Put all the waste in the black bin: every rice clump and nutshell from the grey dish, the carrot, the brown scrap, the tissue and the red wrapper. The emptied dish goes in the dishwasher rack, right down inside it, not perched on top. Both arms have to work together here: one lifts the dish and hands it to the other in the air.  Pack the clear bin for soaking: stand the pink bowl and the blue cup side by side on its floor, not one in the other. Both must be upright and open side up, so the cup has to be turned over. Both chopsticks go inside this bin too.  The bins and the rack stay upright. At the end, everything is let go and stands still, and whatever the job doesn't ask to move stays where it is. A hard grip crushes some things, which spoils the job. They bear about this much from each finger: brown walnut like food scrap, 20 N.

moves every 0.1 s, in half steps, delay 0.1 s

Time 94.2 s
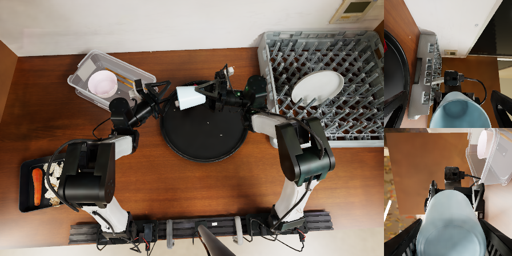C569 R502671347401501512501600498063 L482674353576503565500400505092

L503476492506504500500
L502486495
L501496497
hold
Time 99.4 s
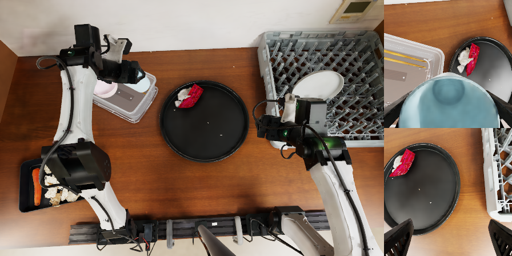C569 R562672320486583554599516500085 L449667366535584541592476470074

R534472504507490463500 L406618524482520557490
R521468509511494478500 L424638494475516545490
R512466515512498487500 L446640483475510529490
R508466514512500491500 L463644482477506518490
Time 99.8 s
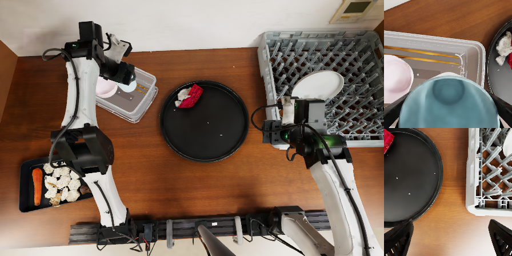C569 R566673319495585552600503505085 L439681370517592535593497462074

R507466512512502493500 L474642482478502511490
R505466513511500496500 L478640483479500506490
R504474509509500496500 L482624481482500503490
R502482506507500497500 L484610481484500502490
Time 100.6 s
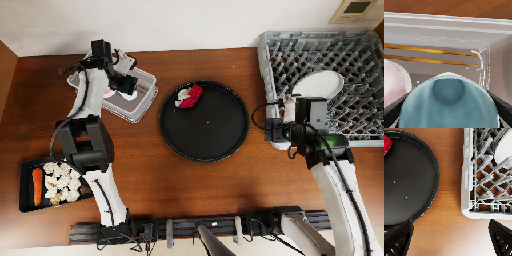C569 R567669321498583555600499505085 L437699373513592537592502461074

L486560475483498500490
L486558475483498500490
L485558478484498502490
L485558478483498500490
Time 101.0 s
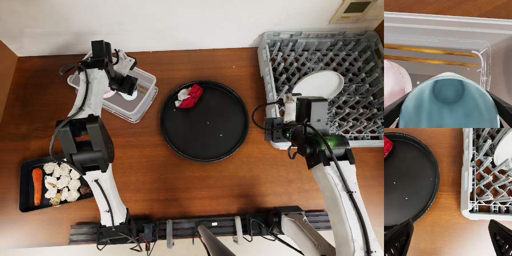C569 R567669321498583556600499505085 L437700373513592536592502461074

L487550479486498501490
L493532483490500502490
L499510492
hold
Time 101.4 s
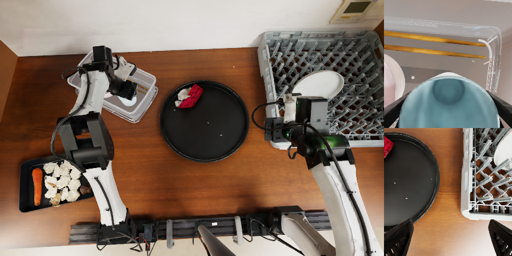C569 R567669321498583556600499505085 L435706370512595530592500462074

hold
hold
hold
L501498502502500499520
L501498502502500499520
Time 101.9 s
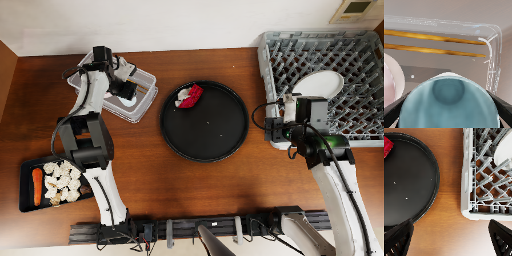C569 R567669321498583556600499505085 L435707370512595530592500462076

L503498501502500499516
hold
hold
L501496502
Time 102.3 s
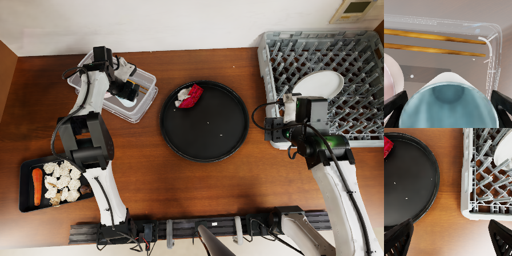C569 R567669321498583556600499505085 L435707370512595529592500462092

L499452520511500500500
L496408538518500502500
L501372513513500501500
L507356484509500501500
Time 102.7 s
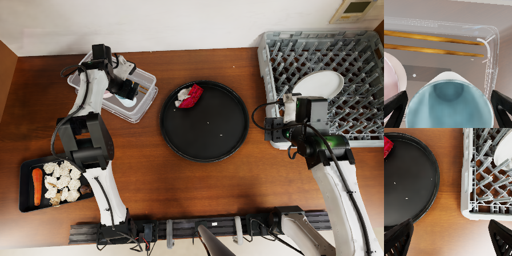C569 R567669321498583556600499505085 L434700372512594531592501462092

L531384427499504503500
L550394403503508507500
L569426391506514515500
L580464393507518519500
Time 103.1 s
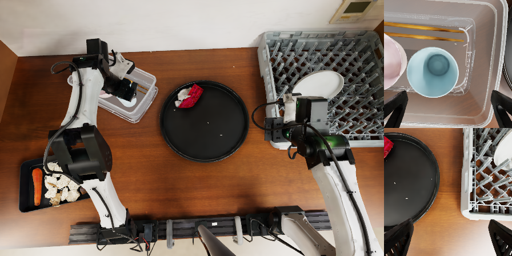C569 R567669321498583556600499505085 L441687356511596526591501458092

L600508428510526524500
L616536452510532526500
L635552483516536528500
L640556496517536528500
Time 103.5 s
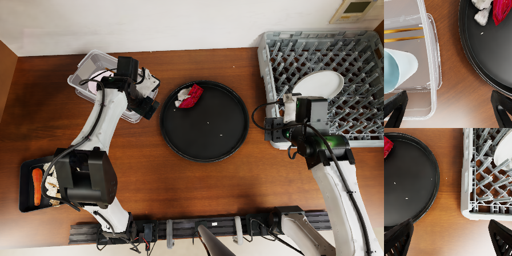C569 R567669321498583556600499505085 L462694347506595531579514441092

L628538509522530523460
L614534515523526521460
L575528511517516517476
L547520505511508513494
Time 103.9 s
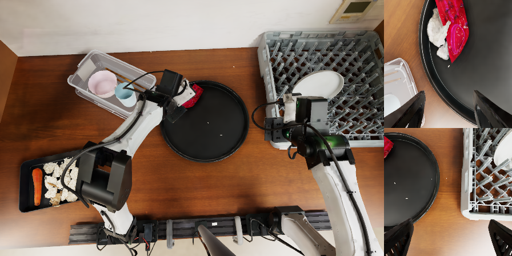C569 R567669321498583556600499505085 L486699349507590543565529430050

L519508503506502510500
L501506504503498507500
L496508501500498506500
L498508501
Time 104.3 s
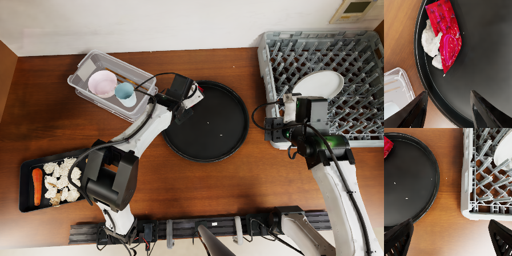C569 R567669321498583556600499505085 L488699349505589546563533430048

L501508502
L501508502
L501506502
L503500501
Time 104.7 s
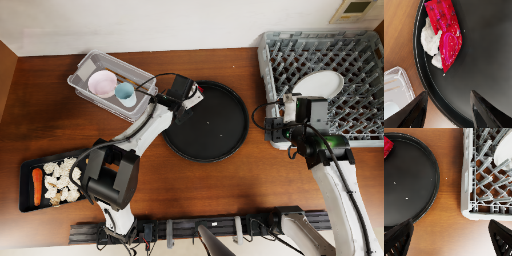C569 R567669321498583556600499505085 L487700349503589545563533430048

L501496502
L501496502
L501496502
L501496502
L501496502
L501496502
L501496502
L501496502
L501496502
L501496502
L501496502
L501496502
L501496502
L501496502
L501496502
L501496502
L501496502
L504528509496498501500
L504558516493498503500
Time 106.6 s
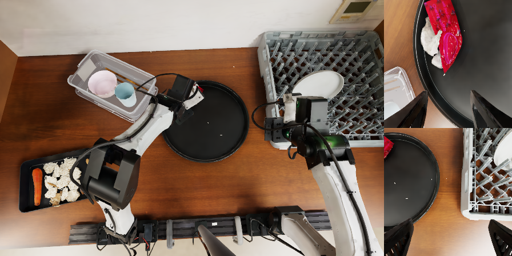C569 R567669321498583556600499505085 L488700350503589546563534430048

L507582527493498503500
L508588536
L507570540502498499500
L507554538
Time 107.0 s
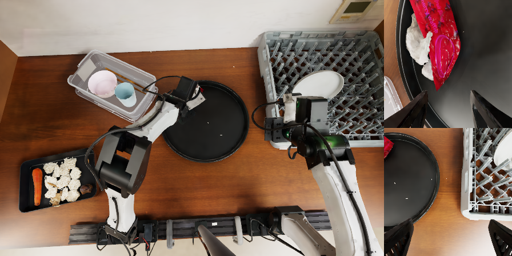C569 R567669321498583556600499505085 L490714355502590543562533429048

L501532530506498498500
L497516525506498498500
L493506516
L492506512
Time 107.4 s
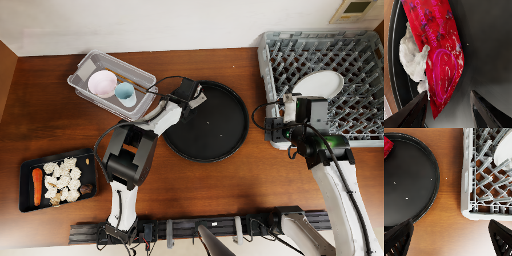C569 R567669321498583556600499505085 L491717358503589545563534430048

L490508508
L490508508
L492508507
L492508507
L493508505
